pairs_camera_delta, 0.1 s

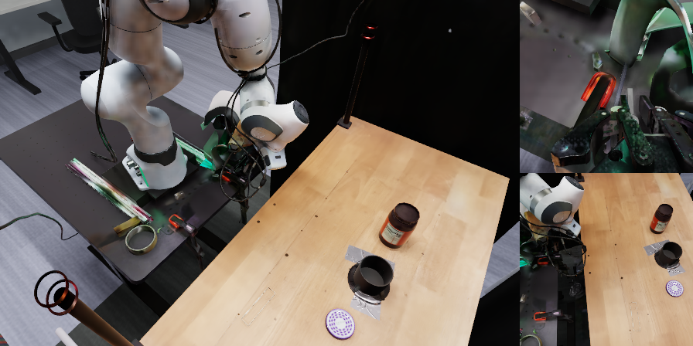R -80 -9 1049, -55 44 70, 27 -71 65, 21. Camera 762, 0 -68 -74

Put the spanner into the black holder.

position x=+2 y=+0 z=+1 rotation rx=+0.1 ry=+0.0 rz=+0.1 grip=-2
